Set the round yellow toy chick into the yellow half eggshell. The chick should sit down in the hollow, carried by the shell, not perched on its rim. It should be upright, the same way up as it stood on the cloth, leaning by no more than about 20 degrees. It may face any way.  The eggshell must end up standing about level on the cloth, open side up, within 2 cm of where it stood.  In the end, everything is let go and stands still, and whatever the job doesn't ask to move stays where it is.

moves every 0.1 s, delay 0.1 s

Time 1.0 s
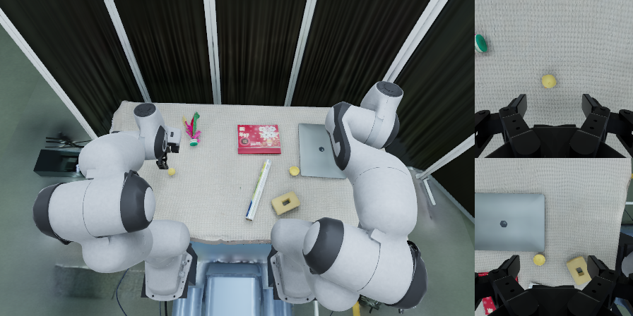C561 R603729383499600500495500400085e558641274 L427770396500600500498500400068e431637302

R538500502 L496536507
R523500502 L498521505500500500494
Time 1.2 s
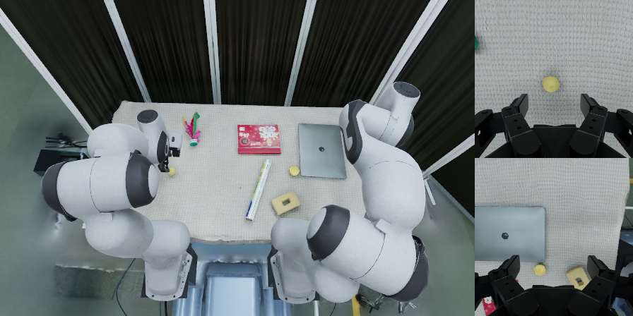C561 R614729383499600500495500400085e560640279 L426781398500600500498500400064e431638314

R516500501 L498515503
R508500501 L500507502
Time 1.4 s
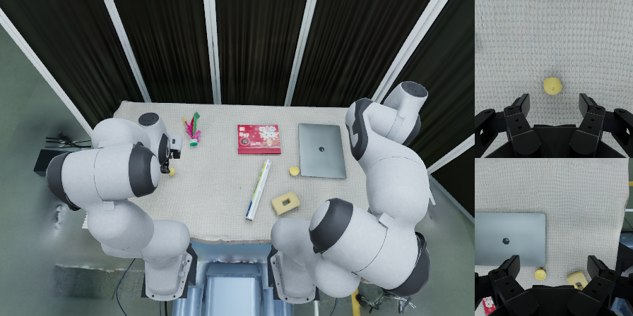C561 R618729383499600500495500400085e560639281 L426784398500600500498500400060e431638318

R503500501 L500502501
hold
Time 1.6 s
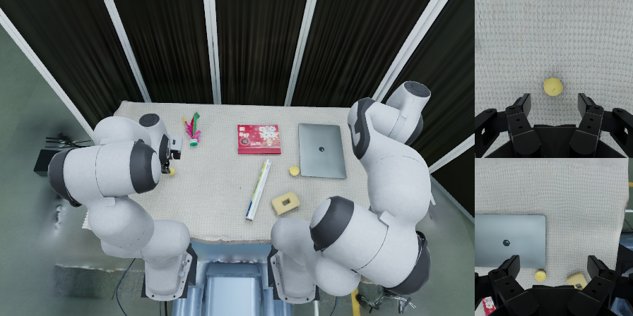C561 R618729383499600500495500400085e561639281 L426785399500600500499500400060e431638319

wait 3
L500511500
L500520501
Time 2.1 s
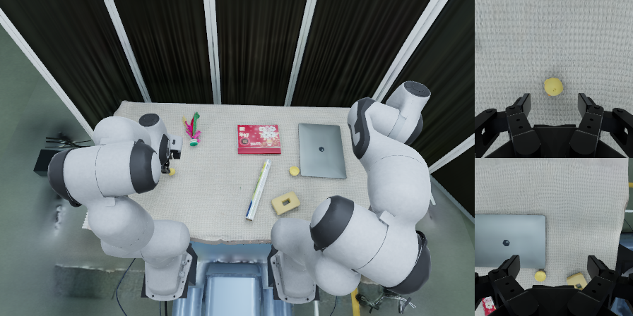C561 R618729383499600500495500400085e561639281 L426785399500600500498500400060e431639321

L500525501
L500515502
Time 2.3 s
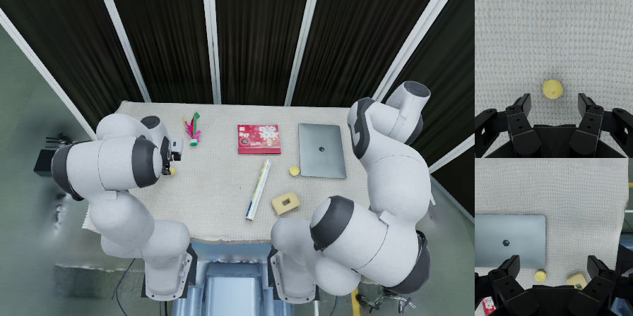C561 R618729383499600500495500400085e561639281 L426791398500600500498500400060e431640325

L500508502
L500508502
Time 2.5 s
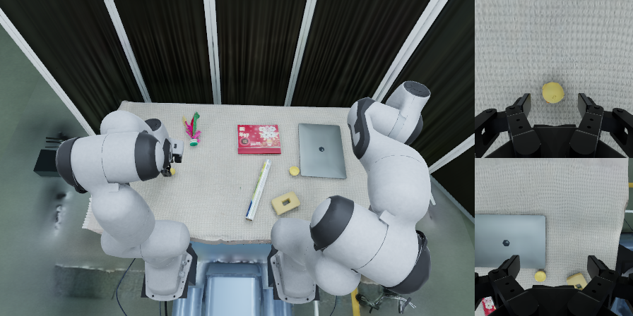C561 R619729383499600500495500400085e561639281 L426792399500600500498500400060e431641328

L500512501
L500511502
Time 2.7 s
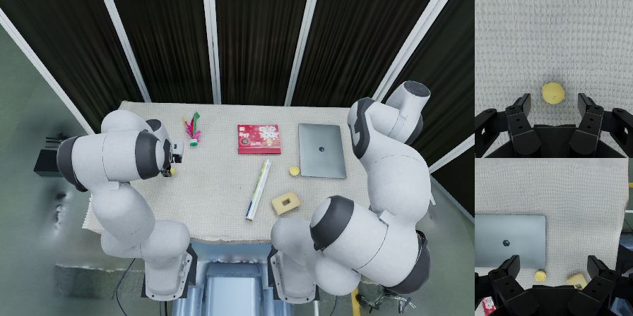C561 R619729383499600500495500400085e561639281 L426794399500600500499500400060e431641330

L500508502
L500507501
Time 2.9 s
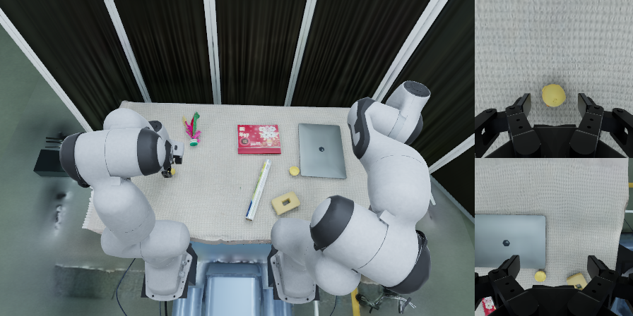C561 R619729383499600500495500400085e561639281 L426796399500600500499500400060e431642332

L500509501
L500508501
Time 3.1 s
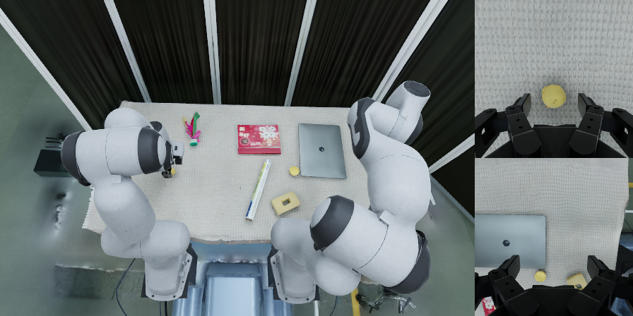C561 R619729383499600500495500400085e561639281 L425797399500600500498500400060e431643334

L500505501500500500460
L500502501500500500460
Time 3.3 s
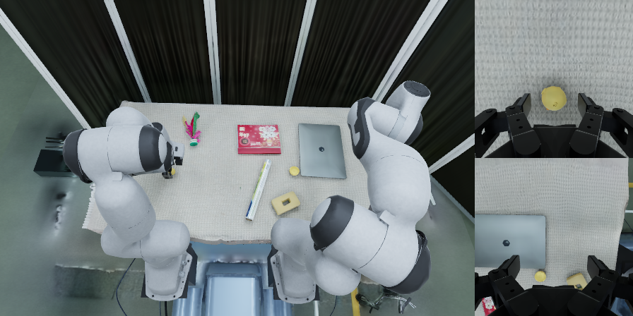C561 R619729383499600500495500400085e561639281 L425798399500600500498500400056e431643335

L500501501500500500460
L500501501500500500460
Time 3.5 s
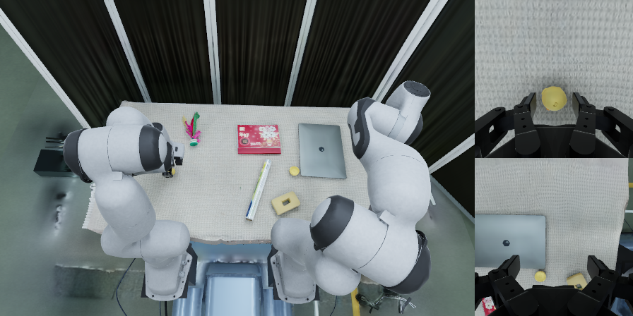C561 R619729383499600500495500400085e561639281 L425798399500600500498500400042e431643335

L500501500500500500464
L500501500500500500474
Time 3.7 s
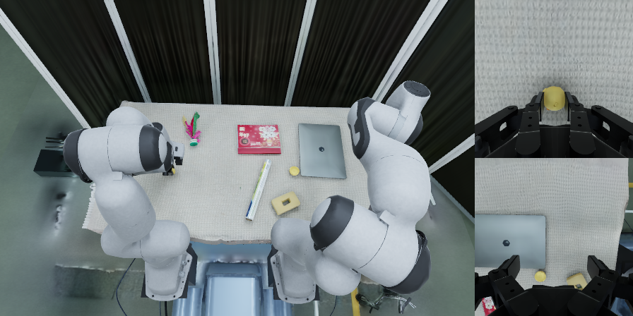C561 R619729383499600500495500400085e561639281 L425798399500600500498500400025e431643335

L500501500500500500475
L500501500500500500475
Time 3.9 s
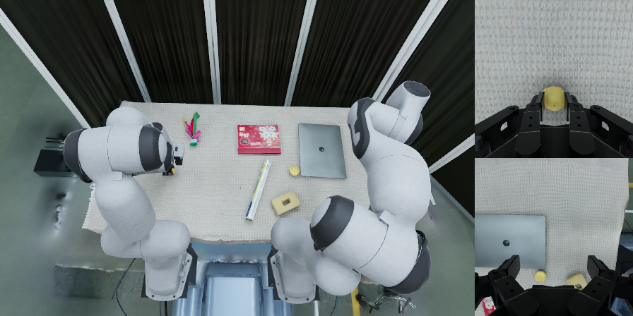C561 R619729383499600500495500400085e561639281 L425798399500600500499500400025e431643335

L500501500500500500475
hold
L501492500
L501482500
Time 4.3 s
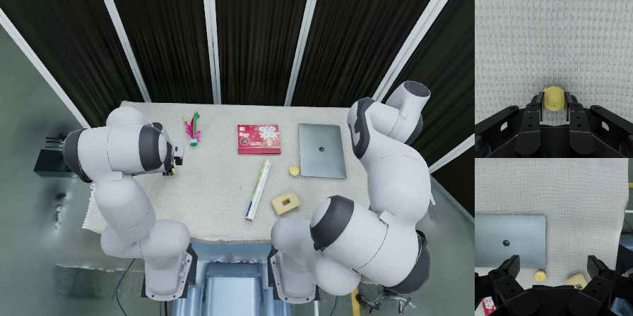C561 R619729383499600500495500400085e561639281 L426798399500600500498500400025e431643334

L510465500
L519455499
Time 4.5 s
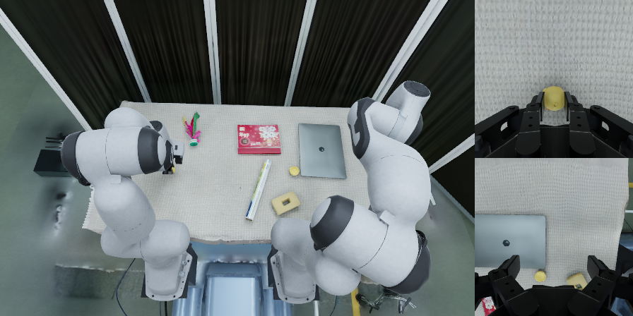C561 R619729383499600500495500400085e561639281 L426794400500600500498500400025e432642330

L540462499
L553474499
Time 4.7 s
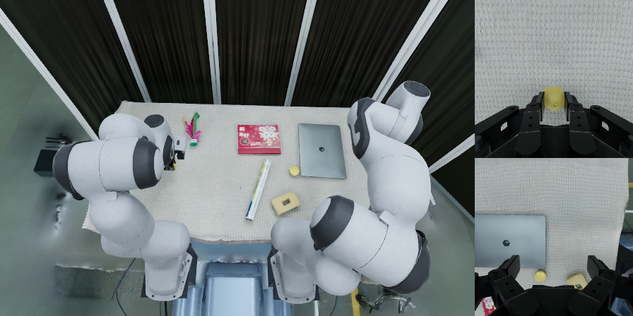C561 R619729383499600500495500400085e561639281 L431785400500600500498500400025e432639321

L561486500
L559488501
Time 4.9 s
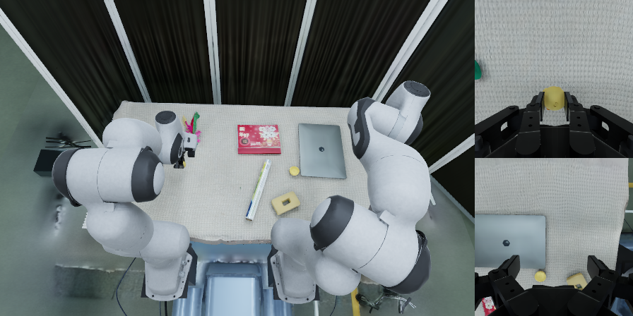C561 R619729383499600500495500400085e561639281 L447781399500600500498500400024e435638316

L558490501
L560493501
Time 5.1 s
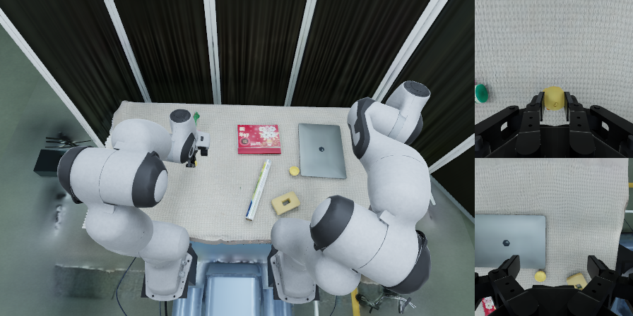C561 R619729383499600500495500400085e561639281 L459778399500600500498500400024e437638316

L560496502
L559497503
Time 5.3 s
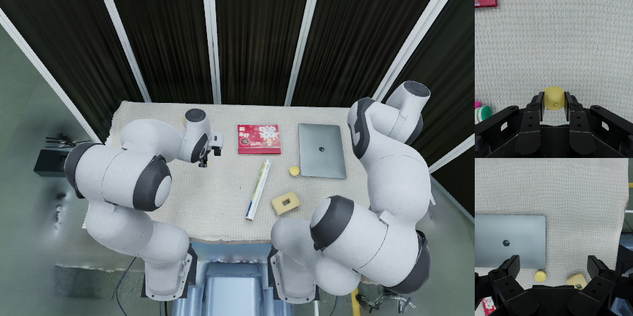C561 R619729383499600500495500400085e561639281 L473778399500600500498500400024e440638318

L558497502
L559497502
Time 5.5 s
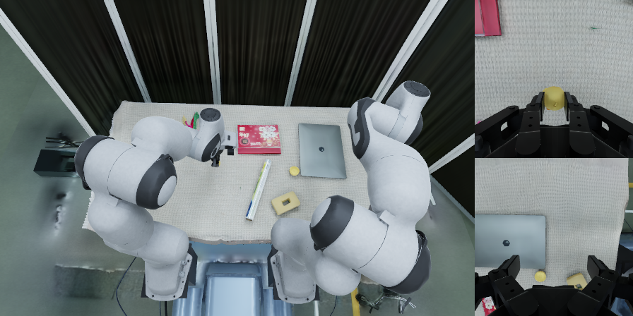C561 R619729383499600500495500400085e561639281 L485778399500600500498500400024e443639321

L559498502
L559499503
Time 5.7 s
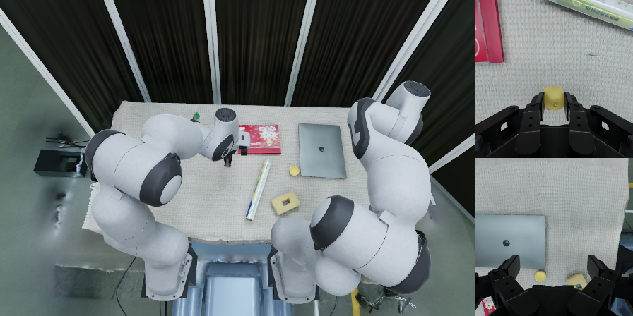C561 R619729383499600500495500400085e561639281 L498777399501600500498500400024e446641325

L558500503
L559500503
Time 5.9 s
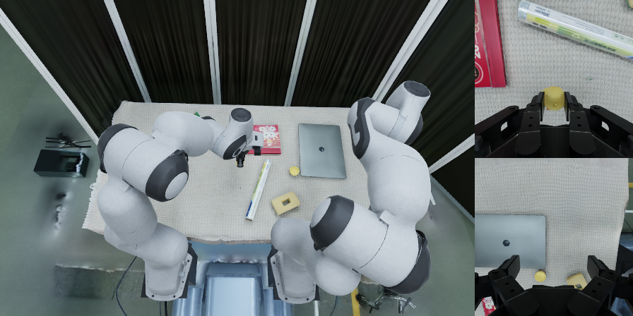C561 R619729383499600500495500400085e561639281 L511778399501600500498500400024e450643329

L559501503
L558501503
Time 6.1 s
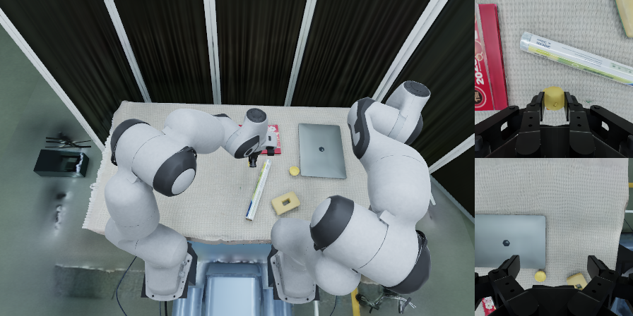C561 R619729383499600500495500400085e561639281 L524778398501600500498500400024e454646334

L558502504
L558503504
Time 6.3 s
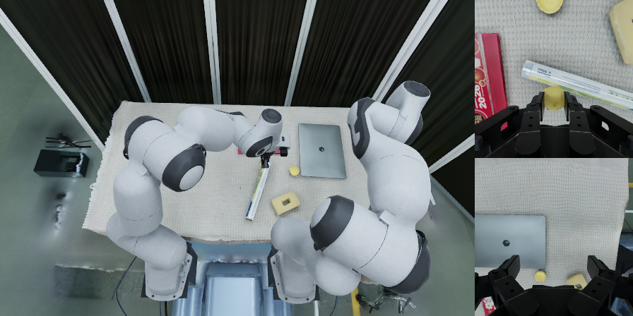C561 R619729383499600500495500400085e561639281 L533779398501600500498500400024e458649337

L559504504
L558505504
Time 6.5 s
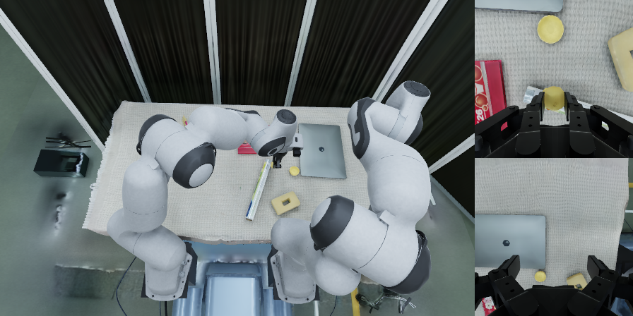C561 R619729383499600500495500400085e561639281 L549781398501600500498500400024e466655342

L548505504
L539505504
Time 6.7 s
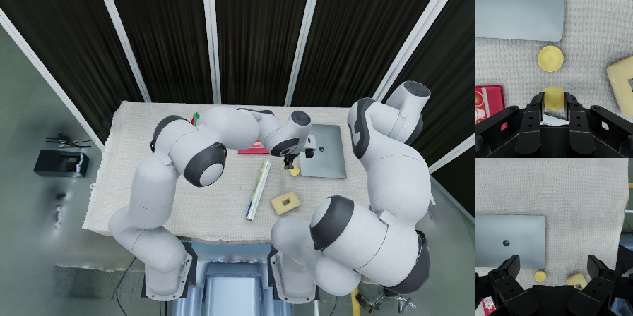C561 R619729383499600500495500400085e561639281 L561783398501600499498500400024e472661345

L523503504
L515501504
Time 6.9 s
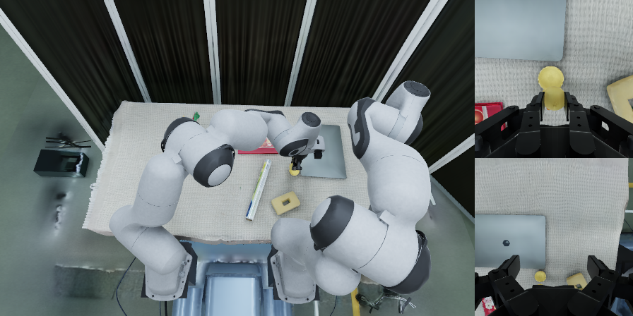C561 R619729383499600500495500400085e561639281 L567784398501600499498499400024e475664347

L505498502
L501497501
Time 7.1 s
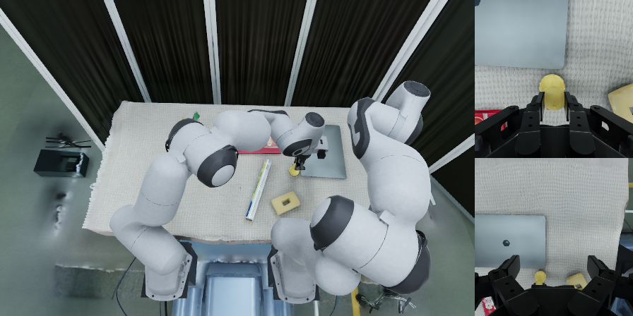C561 R619729383499600500495500400085e561639281 L568785398500600499498499400024e477666347

L498496500
L498496501
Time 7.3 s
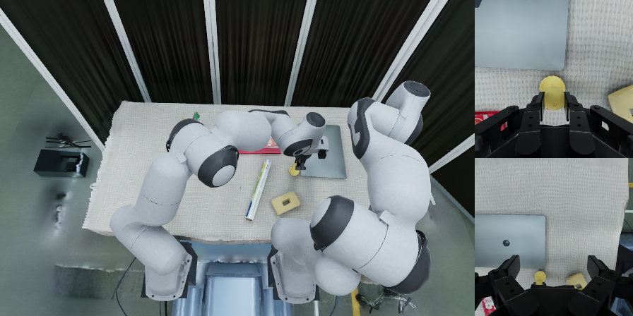C561 R619729383499600500495500400085e561639281 L568785399500600500499500400024e477666347

L499497500
hold
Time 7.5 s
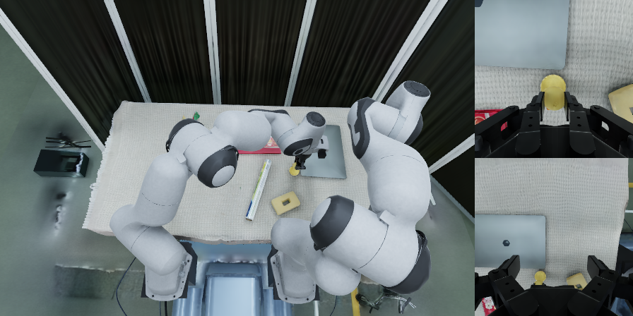C561 R619729383499600500495500400085e561639281 L568784399500600500499500400024e477666347

hold
hold
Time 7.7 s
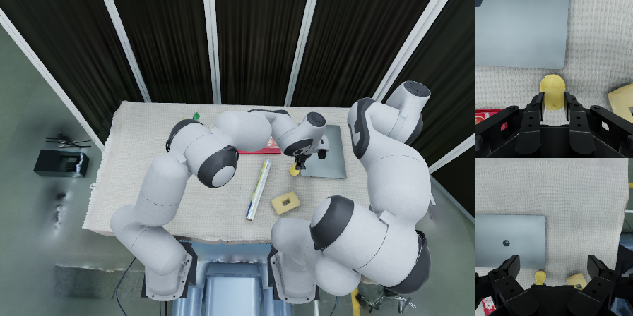C561 R619729383499600500495500400085e561639281 L568784399500600500499500400024e477666347

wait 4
L500511500
L500519501
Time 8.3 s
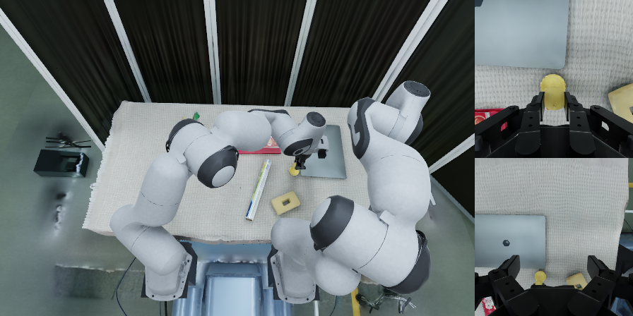C561 R619729383499600500495500400085e561639281 L568784399500600500498500400024e477666347

L500523501
L501513501
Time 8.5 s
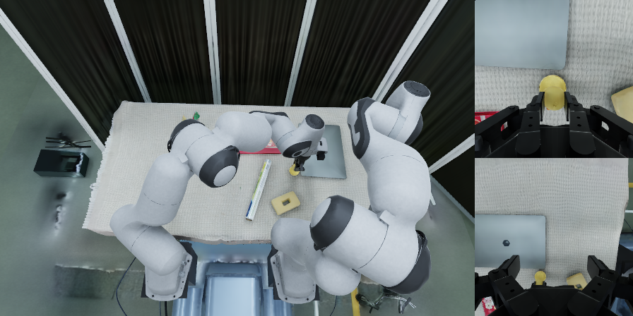C561 R619729383499600500495500400085e561639281 L568789399500600500498500400024e478667348

L501506501
L501507501
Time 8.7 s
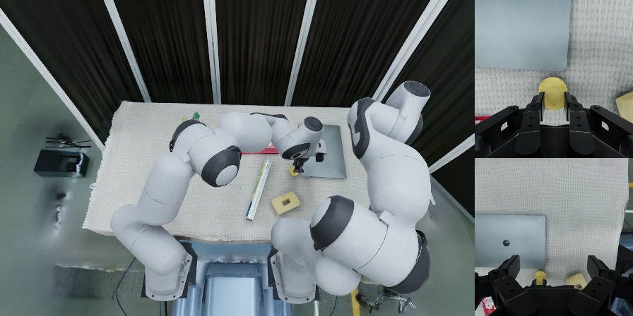C561 R619729383499600500495500400085e561639281 L568791399500600500498500400024e479669349

L500511501
L501511501
